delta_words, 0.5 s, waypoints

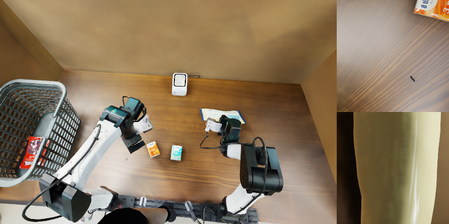R 299 840 412, 11 49 87, 6 -87 48, 23. L -164 719 255, -5 99 9, 56 10 -82, 106. Camera 900, 0 88 47, 100 0 0

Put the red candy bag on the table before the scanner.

R right 0 close 23 L left 171 up 110 away 14 tipaway 14 ccw 12 tipleft 8 open 1
